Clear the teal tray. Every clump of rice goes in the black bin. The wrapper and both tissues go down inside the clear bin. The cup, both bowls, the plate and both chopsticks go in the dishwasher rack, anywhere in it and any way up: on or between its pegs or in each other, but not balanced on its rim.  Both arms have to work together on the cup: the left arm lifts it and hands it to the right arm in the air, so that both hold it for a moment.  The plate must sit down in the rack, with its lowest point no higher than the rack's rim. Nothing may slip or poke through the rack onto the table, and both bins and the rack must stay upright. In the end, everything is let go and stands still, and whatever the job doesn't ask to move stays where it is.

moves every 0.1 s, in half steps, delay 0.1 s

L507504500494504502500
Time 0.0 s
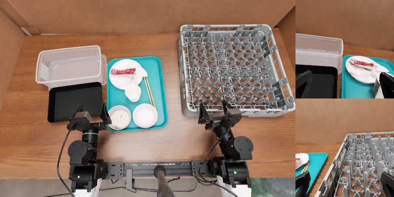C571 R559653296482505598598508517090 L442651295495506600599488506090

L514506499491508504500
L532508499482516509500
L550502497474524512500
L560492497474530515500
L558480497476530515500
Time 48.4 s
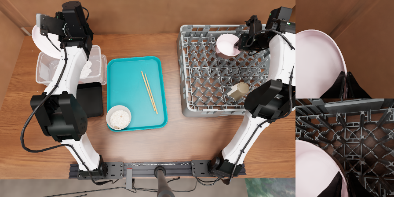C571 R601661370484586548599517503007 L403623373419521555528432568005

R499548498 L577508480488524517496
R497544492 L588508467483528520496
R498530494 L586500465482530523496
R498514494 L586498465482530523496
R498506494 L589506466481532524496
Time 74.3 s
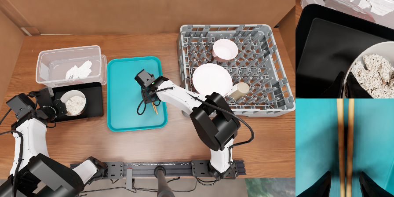C571 R499697318493597524595499530035 L399674302496583556593482533007

R506516491 L485480524514506502494
R506516491 L486484521513506500494
R506516491 L490484517512506499494
R506516491 L494484515510506497494
R506516491 L494482515510506497494
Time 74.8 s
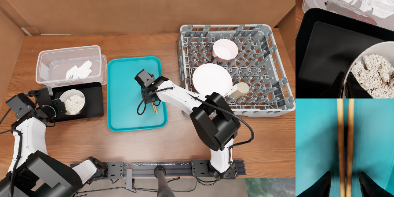C571 R499697318493597524595499530035 L398675303496582557593483532007

R506516491 L494482515510506497494
R506516491 L494480515512506499494
R506516491 L494480515512506499494
R506516491 L494480515512506499494
R506516491 L495480514512504499494
R506516491 L495480514510504497494
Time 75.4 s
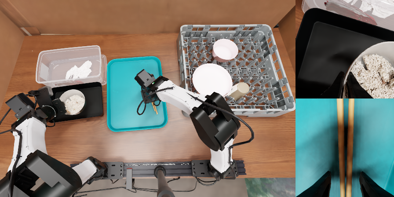C571 R499697318493597524595499530035 L398675303496582557593482532007

R506516491 L497482512510504497494
R506516491 L497482512510504497494
R506516491 L497482512510504497494
R507516492 L497482512510504497494
R506516491 L497482512510504497494
R506516491 L498482511509504498494
R506516491 L497484510507504500494
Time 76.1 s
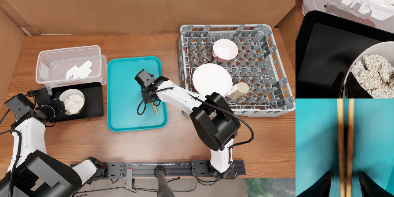C571 R499697318493597524595499530035 L398674304497581559593481531007

R506516491 L496486508
R506516491 L493488508
R506516491 L493488508
R506516491 L493488508
R507516492 L493488508
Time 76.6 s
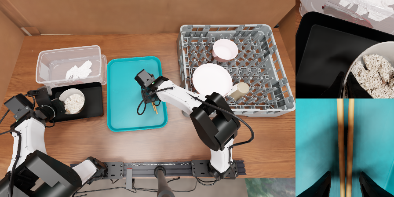C571 R499697318493597524595499530035 L398674304498580560593479530007

R506516491 L493488508
R506516491 L493488508
R506516491 L495490506
R506516491 L495494504
R506516491 L497498502
R506516491
R506516491496498498464 L492498503498502507494
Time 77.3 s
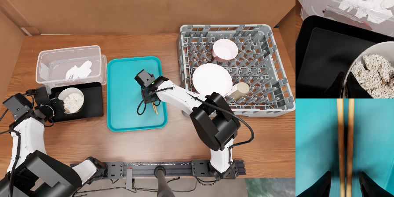C571 R499697318493597524595499530035 L398673305498579561593480529007

R506516491496498498464 L489500506495504514494
R513516490494500495487 L480502510492506529494
R513516490494500495487 L471506512485508541494
R511516492495500496487 L470510510481510549494
R511516492495500496490 L469512506477510552494
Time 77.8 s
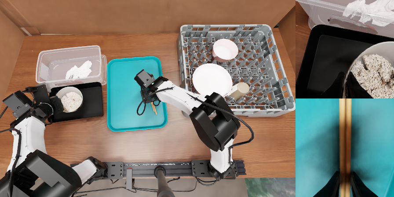C571 R498697318492597524595500530013 L394672307490579561596493526007

R508496497498500497490 L470508503475508554494
R501476504501500502490 L473510498473506555494
R499448506504500502490 L478510494474504549494
R497418510508500504490 L485512486475502544494
R492388513512500506490 L490516480474500539494
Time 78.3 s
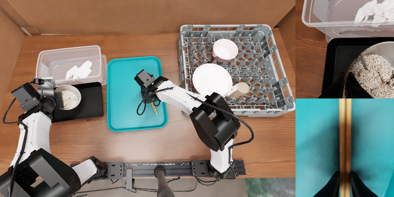C571 R499696317494597523595499530013 L390670311469577556595526518007

R486392521516500511490 L493518478479498528494
R480378527520500513490 L496516478479498528494
R486372518518498511490 L496510481480498530494
R488362514517498510490 L498510481478500534494
R486380518518498511490 L497510480480498527494
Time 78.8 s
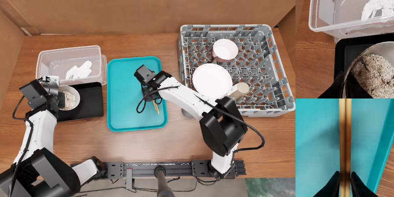C571 R501684316495597523595497530013 L388670312457574551589543512007

R487378520520500513490 L498510477482498529494
R497378512517500510490 L497508480481498532494
R498364511517500510490 L500508480479498536494
R494378515518500511490 L500508477482496529494
R514384515520500513490 L499510476480494530494
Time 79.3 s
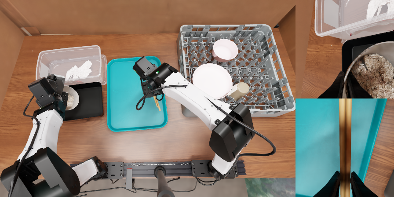C571 R501669316495596526595497530013 L388669313446569548581559506007

R537394510517502510490 L500510477478494531494
R554388509516502508490 L503508480478496537494
R542404513516502508490 L500514477480494527494
R553424518513504508490 L500520473478494527494
R569440516512504506490 L501520474476494531494
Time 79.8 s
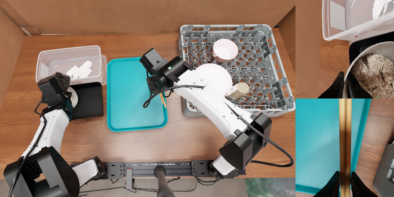C571 R506658317493595530596498529013 L388668314436561546570572502007

R590448513509504506490 L506518478475494534494
R571456505509502506490 L505518474476494528494
R564462502508500507490 L503518470476492528494
R568470501505500506490 L502514473478492531494
R584472502505500506490 L505516476476492535494
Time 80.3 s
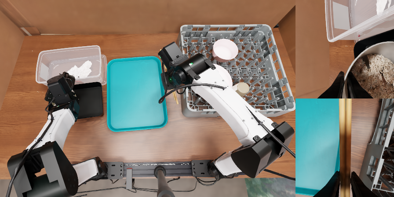C571 R521654319495594533597496524013 L389668315427553544557582496007

R564470502506500508490 L503518470476492528494
R560468500506498508490 L503520468476490525494
R564470499506498508490 L504514469479490526494
R578472501506500508490 L507514472479492526494
R558472501508498507490 L504518469480492520494
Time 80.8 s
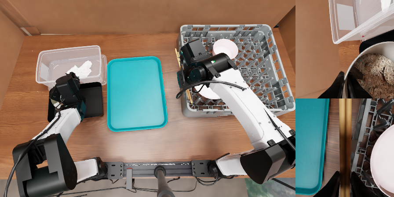C571 R539654321497594533598496519013 L390668316420542542543590491007

R557472500508496507490 L504516469483490518494
R563474501506496508490 L506516471485490516494
R578474501506500508490 L507516472485490516494
R557472500508498507490 L504516469485492514494
R553472498508496507490 L506516471483492518494
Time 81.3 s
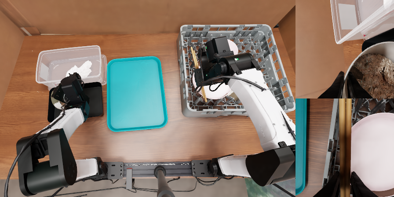C571 R552654322498595532599497516013 L391668316417538540537592488007

R560472500508496507490 L508514474483492520494
R577472503509498506490 L512516476479492526494
R554474499508496504490 L510518470480490520494
R552474499508496504490 L508518467478490521494
R560474500509496506490 L509514468480488523494
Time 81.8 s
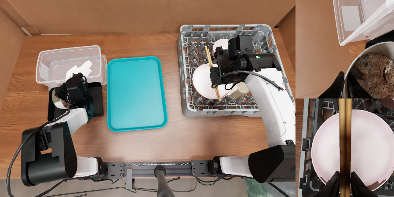C571 R566654323498595532599497513013 L392667318413530540527595486007

R577474503509500506490 L510516470478490524494
R555474504509498506490 L509518468477490520494
R552474506508496504490 L505518466478490517494
R560474510509496506490 L506516468481490514494
R578474514508498504490 L507516470482490513494
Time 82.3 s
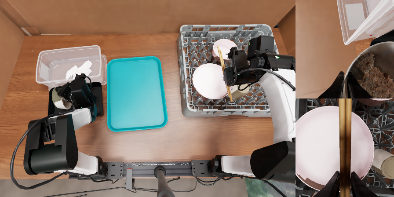C571 R580654323499594533599498510013 L393667318410522538516597483007

R554472512508496504490 L507518470483490510494
R552470513508496504490 L508514471484490515494
R561468515509496506490 L508508471484490519494
R579470516511500504490 L511508472477490522494
R557472513510498503490 L509516468473490518494
